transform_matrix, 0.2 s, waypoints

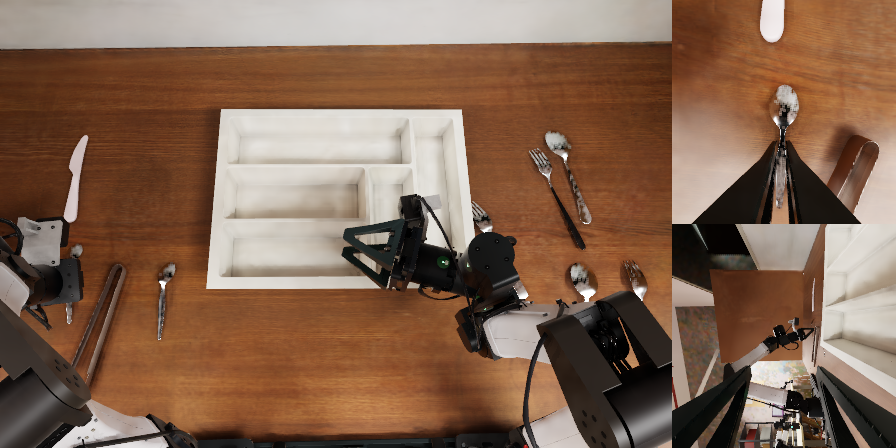R 281 2 172, 29 96 -1, -1 0 -100, 68. L 285 461 14, 34 5 -94, 10 -99 -1, 10. Camera 30 35 886, 37 -2 -93, -2 -100 1
right matrix: 0.958 -0.013 0.285 0.281 -0.285 -0.003 0.958 0.002 -0.012 -1.000 -0.007 0.172; gripper: 0.068
left matrix: 0.934 0.103 0.341 0.285 0.093 -0.995 0.045 0.461 0.344 -0.010 -0.939 0.014; gripper: 0.010

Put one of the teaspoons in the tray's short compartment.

right matrix: 0.958 -0.015 0.285 0.281 -0.286 -0.003 0.958 0.002 -0.013 -1.000 -0.007 0.172; gripper: 0.069
left matrix: 0.941 0.094 0.325 0.283 0.090 -0.996 0.025 0.456 0.326 0.006 -0.945 0.009; gripper: 0.000
